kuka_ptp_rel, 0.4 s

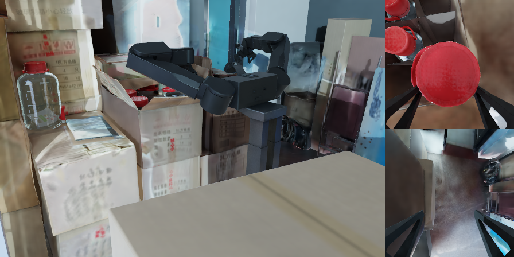R joints 53 130 -35 -46 -113 7 63, 545 -607 969, 39 -22 -89, -16 -97 17, 100. L joints 116 -32 -89 125 117 70 -64, 382 74 962, 39 -16 -91, -40 -91 -1, 96. Camera -959 1178 1343, 70 -62 -34, -66 -75 0

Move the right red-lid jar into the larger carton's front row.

R: PTP_REL {A1 -0.19, A2 0.15, A3 -0.09, A4 -0.22, A5 -0.11, A6 0.14, A7 0.30}
R: GRIP(99.4)
L: PTP_REL {A1 -10.34, A2 0.19, A3 0.39, A4 5.24, A5 -6.65, A6 5.57, A7 5.11}
L: GRIP(57.6)
